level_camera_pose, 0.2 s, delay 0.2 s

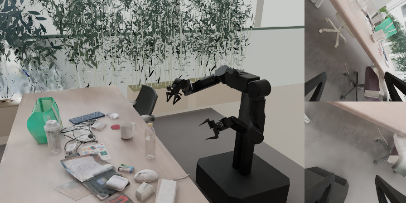R 147 748 2039, -40 86 -32, -67 -4 74, 66. L 348 831 1673, -93 29 -23, -37 -81 46, 99. Base. Camera 887, 0 34 94, 100 0 0
R537687760460586468433496574066 L587708668407529477463419546099 B500500500

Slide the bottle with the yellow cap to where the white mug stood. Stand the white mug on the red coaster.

R526679763484597482422499562061 L589701675401513492485438577099 B500500499
